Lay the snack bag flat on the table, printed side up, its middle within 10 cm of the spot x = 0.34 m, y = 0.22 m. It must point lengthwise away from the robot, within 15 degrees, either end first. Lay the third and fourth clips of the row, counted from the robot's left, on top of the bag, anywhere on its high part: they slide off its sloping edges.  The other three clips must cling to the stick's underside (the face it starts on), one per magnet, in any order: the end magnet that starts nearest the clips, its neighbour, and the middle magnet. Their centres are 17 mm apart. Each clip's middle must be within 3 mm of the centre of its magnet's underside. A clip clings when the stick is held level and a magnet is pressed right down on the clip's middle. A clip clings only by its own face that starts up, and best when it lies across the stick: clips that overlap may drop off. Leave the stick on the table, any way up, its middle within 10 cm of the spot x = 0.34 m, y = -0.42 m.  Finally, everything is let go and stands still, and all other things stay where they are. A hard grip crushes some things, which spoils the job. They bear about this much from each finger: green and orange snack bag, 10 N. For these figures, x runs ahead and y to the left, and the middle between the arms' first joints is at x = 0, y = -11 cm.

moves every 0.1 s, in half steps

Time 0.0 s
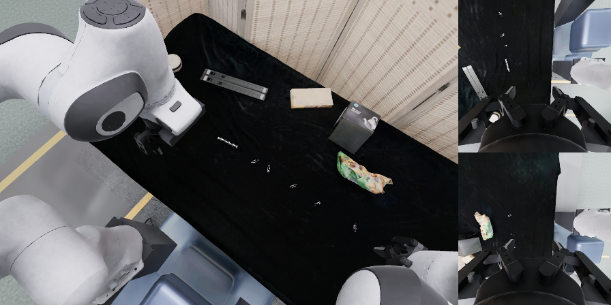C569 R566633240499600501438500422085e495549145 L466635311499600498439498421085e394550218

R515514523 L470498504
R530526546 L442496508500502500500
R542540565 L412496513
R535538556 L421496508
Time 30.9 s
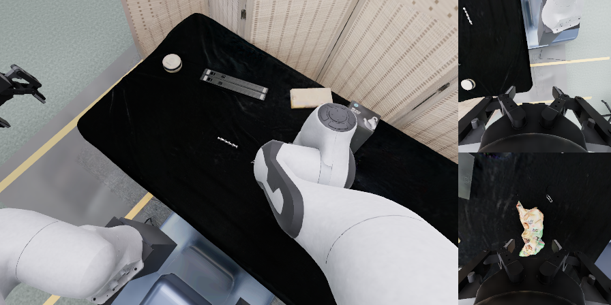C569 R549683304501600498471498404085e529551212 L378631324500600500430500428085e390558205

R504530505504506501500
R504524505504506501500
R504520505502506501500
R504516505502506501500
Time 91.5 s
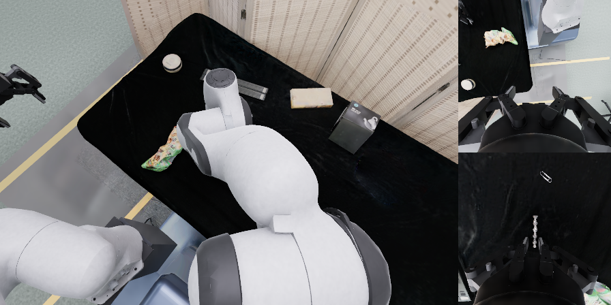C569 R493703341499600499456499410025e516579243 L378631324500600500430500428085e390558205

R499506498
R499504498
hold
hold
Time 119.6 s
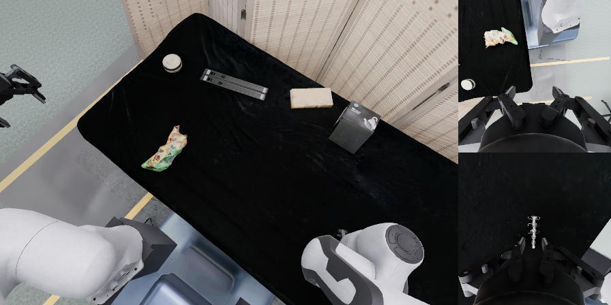C569 R576703243497599489482489402040e538547198 L378631324500600500430500428085e390558205

R505502496
R503502497
hold
hold
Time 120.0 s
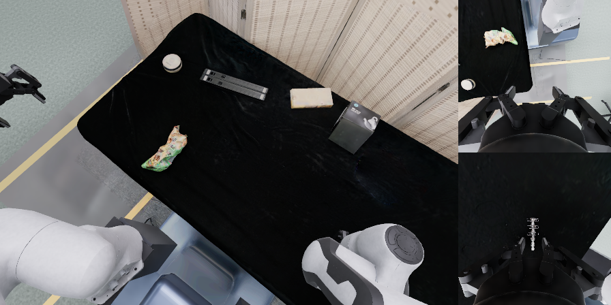C569 R577703243498599489481488403040e538547198 L378631324500600500430500428085e390558205

hold
hold
hold
R492452494
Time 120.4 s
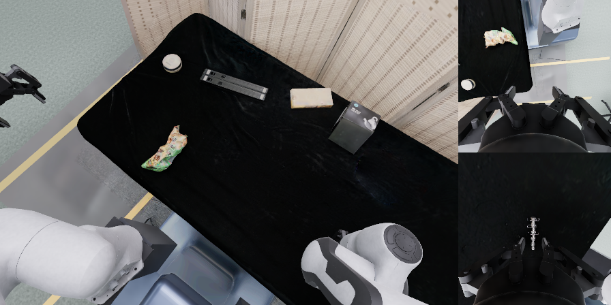C569 R577703243498599489481488403040e537547197 L378631324500600500430500428085e390558205

R488404487
R487358485
R486322487
R481354491
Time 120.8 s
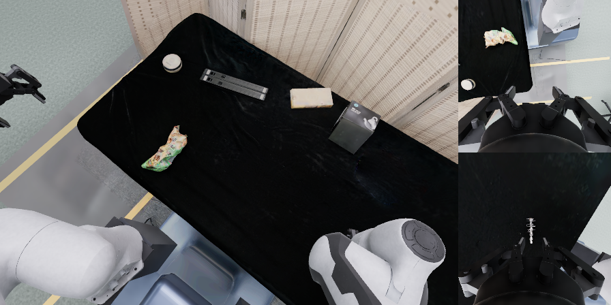C569 R578688243499599487479487403040e529543188 L378631324500600500430500428085e390558205

R476402490
R474456489504496505500
R471492486500498508500
R473506487499498511500
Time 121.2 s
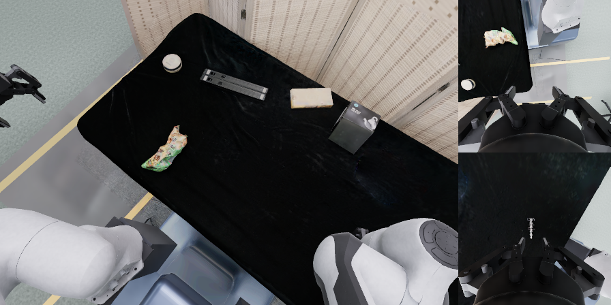C569 R578679242501599488479489403040e520541180 L378631324500600500430500428085e390558205

R476504490501498510500
R484500494500498506500
R491496496
R497494497
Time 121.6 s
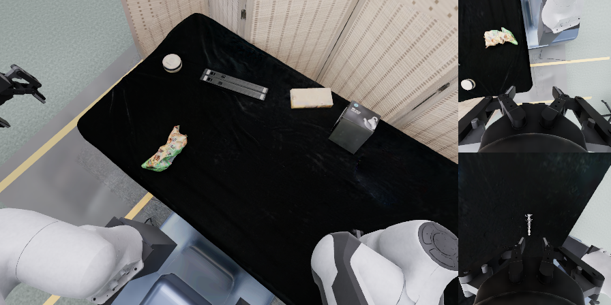C569 R575680242498599488481488403040e520541180 L378631324500600500430500428085e390558205

R501494498
R503492497
R503492497
R502494499
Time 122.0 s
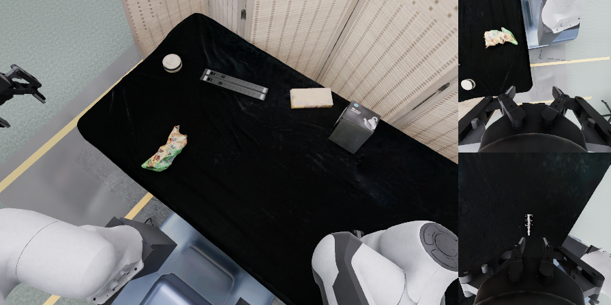C569 R575680241497599488481487403040e520541180 L378631324500600500430500428085e390558205

R500494500
hold
hold
hold
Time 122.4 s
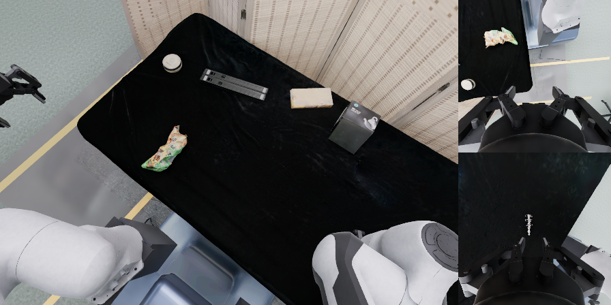C569 R576679242498599488481488403040e519541179 L378631324500600500430500428085e390558205

hold
hold
hold
hold
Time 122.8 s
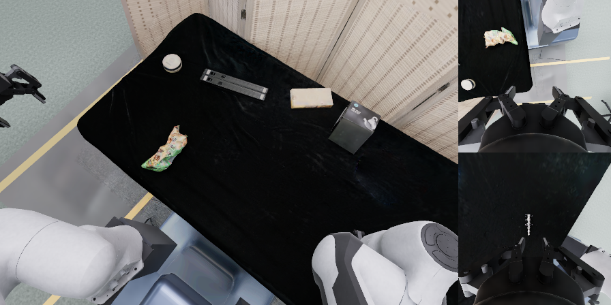C569 R575679241498599488481488403040e519541179 L378631324500600500430500428085e390558205

hold
hold
hold
hold
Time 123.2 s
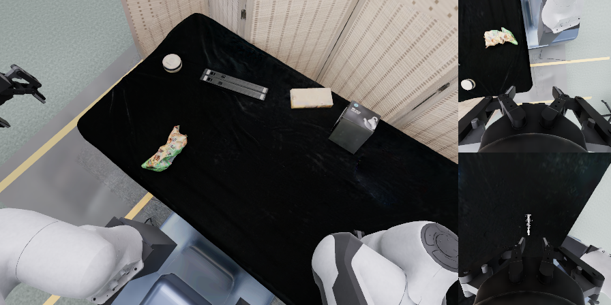C569 R575679241498599488481488403040e519541179 L378631324500600500430500428085e390558205

hold
hold
hold
hold
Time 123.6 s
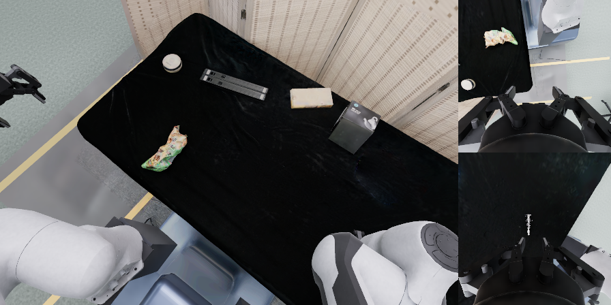C569 R575679241498599488481488403040e519541179 L378631324500600500430500428085e390558205

done
